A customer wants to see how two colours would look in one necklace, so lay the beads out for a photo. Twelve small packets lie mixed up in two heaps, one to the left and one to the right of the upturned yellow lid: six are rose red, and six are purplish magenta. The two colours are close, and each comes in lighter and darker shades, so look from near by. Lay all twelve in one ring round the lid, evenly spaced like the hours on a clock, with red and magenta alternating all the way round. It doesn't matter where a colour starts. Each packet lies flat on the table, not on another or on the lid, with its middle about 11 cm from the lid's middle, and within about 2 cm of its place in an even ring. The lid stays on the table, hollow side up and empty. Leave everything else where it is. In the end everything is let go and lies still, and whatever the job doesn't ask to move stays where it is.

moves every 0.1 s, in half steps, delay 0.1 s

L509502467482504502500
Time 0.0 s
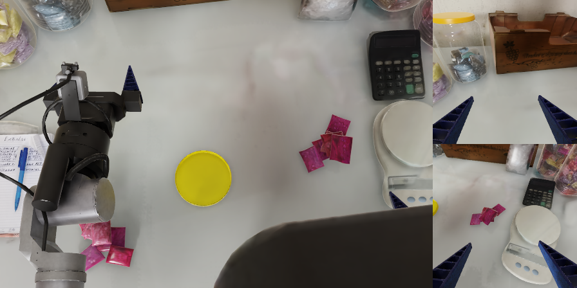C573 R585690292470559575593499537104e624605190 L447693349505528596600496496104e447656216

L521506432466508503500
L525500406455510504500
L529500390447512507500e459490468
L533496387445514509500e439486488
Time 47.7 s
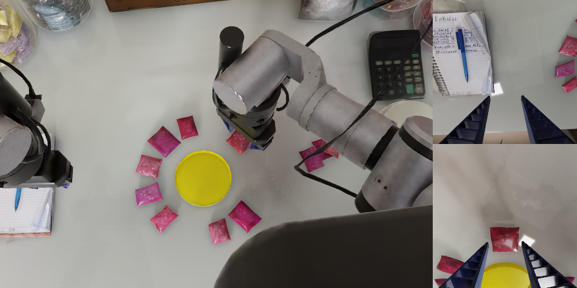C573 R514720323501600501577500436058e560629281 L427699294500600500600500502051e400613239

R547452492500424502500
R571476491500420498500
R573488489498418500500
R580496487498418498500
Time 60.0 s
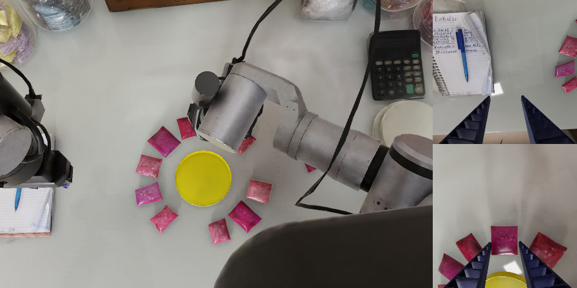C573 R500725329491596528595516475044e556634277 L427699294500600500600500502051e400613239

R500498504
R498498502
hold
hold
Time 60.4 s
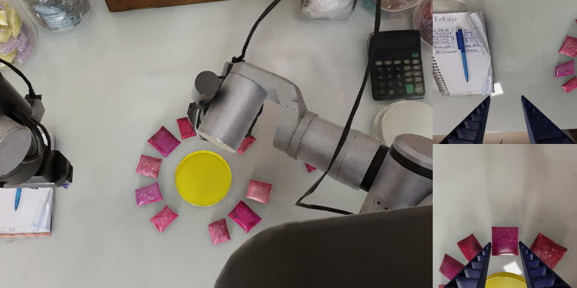C573 R500725330491596528596517475044e557634277 L427699294500600500600500502051e400613239

hold
hold
R506458499496498500524
R512416497494498497524
R561420490490498497513
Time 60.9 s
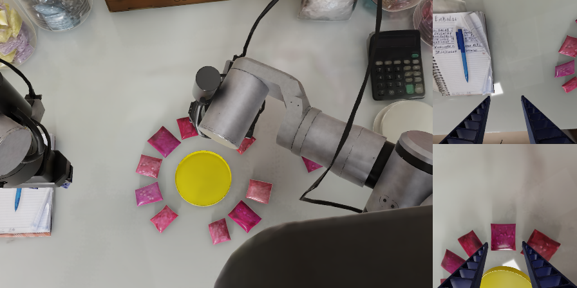C573 R502718329492596525596514476066e563633278 L427699294500600500600500502051e400613239

R605450472484498496500
R644478463481500492500
R635484459480500494500
R640488461480500494500
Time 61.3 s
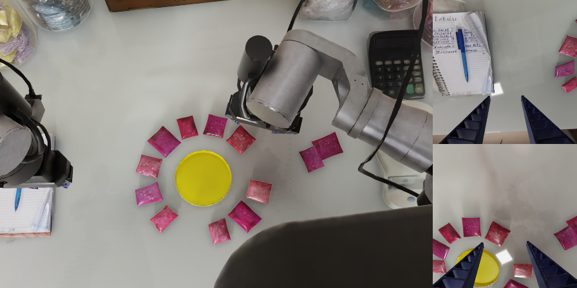C573 R527710323496599513597507475067e581630279 L427699294500600500600500502051e400613239

R640486461480500494500
R622488467482500494500
R601490471486500495500
R554496483492500497500
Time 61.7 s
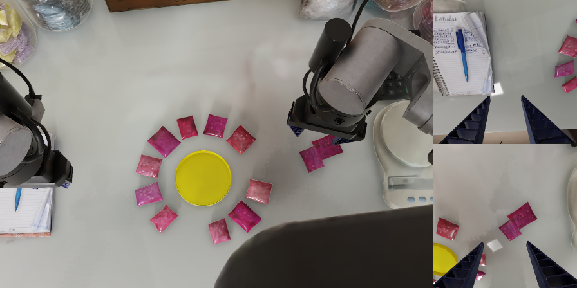C573 R552707316500600501597500475067e597627276 L427699294500600500600500502051e400613239

R517500494
hold
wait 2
R502516502500532500492
R507530507500564500492
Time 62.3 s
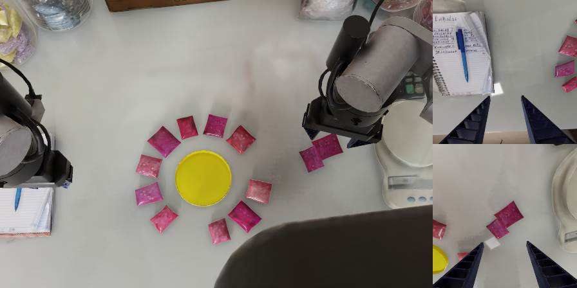C573 R554708316500600500594500467064e599628274 L427699294500600500600500502051e400613239

R512538505500576500495
R512536505500578500500
R510536505500576500500
R510538505500576502500
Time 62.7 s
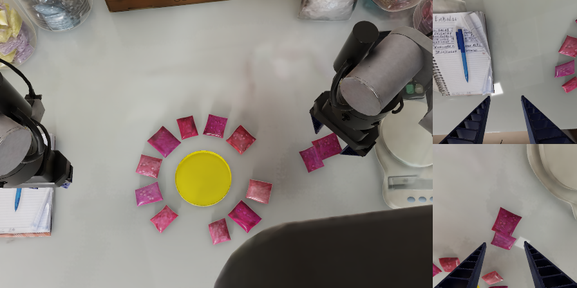C573 R556715317501600500562500421060e598632271 L427699294500600500600500502051e400613239

R508542503500560502500
R508544501498544500500
R502540500498522500500
R502536498500506500500
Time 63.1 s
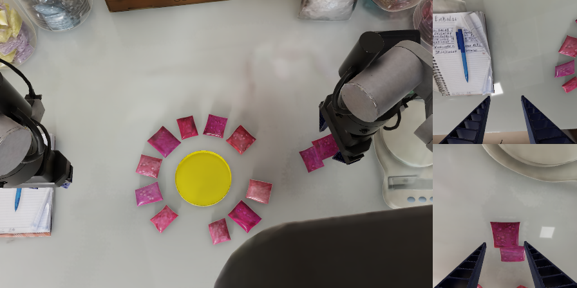C573 R557723318499600500533500406060e596636268 L427699294500600500600500502051e400613239

R502524498500500500460
R503514494498500500460
R500504498500500500460
R500502498500500500464
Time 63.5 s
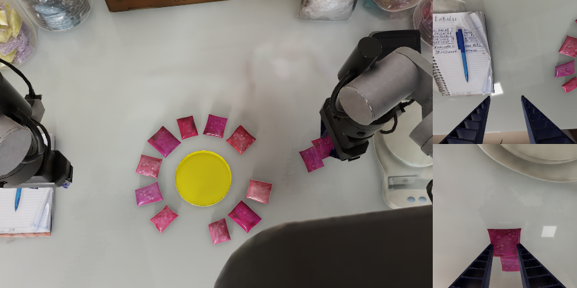C573 R557726318499600500533500406036e595637268 L427699294500600500600500502051e400613239

R500498498500500500464
R500496498500500500464
R496464496
R490436495
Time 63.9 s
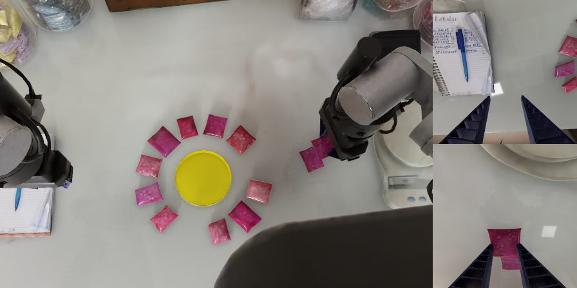C573 R557724317500600499533499406036e595636268 L427699294500600500600500502051e400613239

R466432497500502500490
R450442493e485500509
R462468496
R486488501
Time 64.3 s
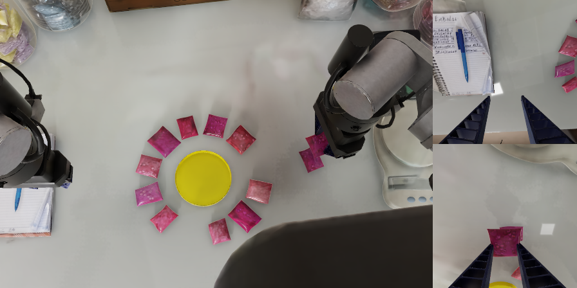C573 R550713316499600499532499405036e595635269 L427699294500600500600500502051e400613239

hold
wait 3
R463506492502504500490
R425512485
R384516471500502500490
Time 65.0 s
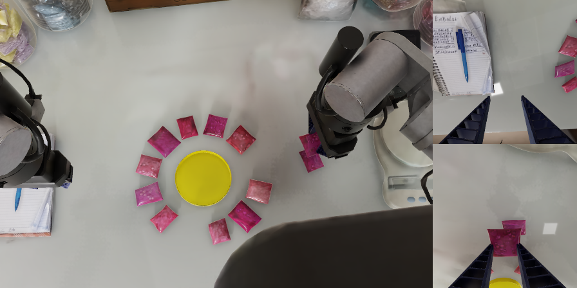C573 R543714315499600500530500405036e590637269 L427699294500600500600500502051e400613239

R376518470498504498490
R392536474
R423554483500502500490
R467554489
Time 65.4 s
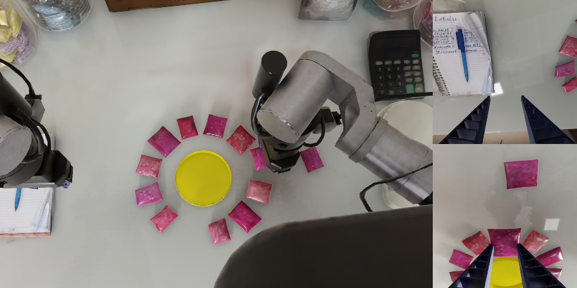C573 R521720310500600500527500404036e576640270 L427699294500600500600500502051e400613239

R491542493
R504526498500500498514
R500512496498500500513
R500506496498500500511e505494509
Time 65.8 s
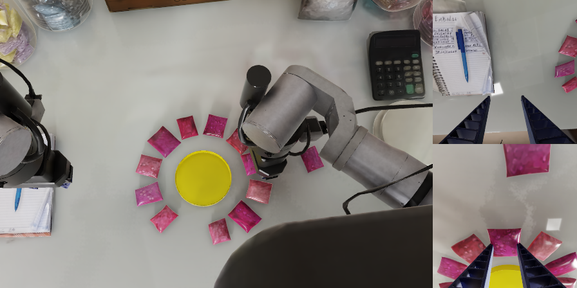C573 R520726310500600500527500404047e572641270 L427699294500600500600500502051e400613239

Re507494509
R504500502
hold
hold
